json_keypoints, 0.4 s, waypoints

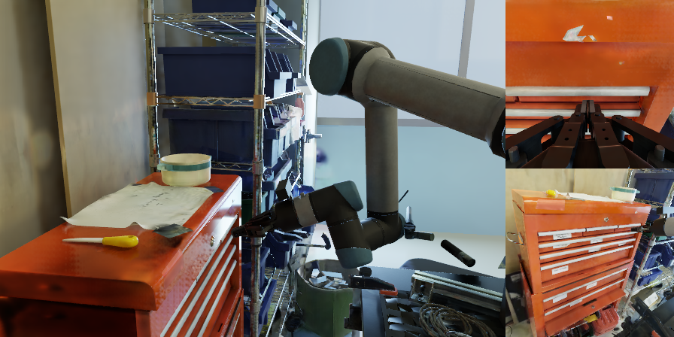R 645 -127 205, 92 8 -37, 9 -100 1, 1. Camera 370 791 581, 25 -94 -22, -97 -25 0
{"arm": {"points": [533.8, -136.8, 250.1, 643.8, -116.3, 205.4, 645.8, -137.5, 205.6]}}

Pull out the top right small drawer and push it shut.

{"arm": {"points": [470.3, -142.3, 282.7, 576.7, -88.2, 236.7, 584.8, -176.2, 236.9]}}
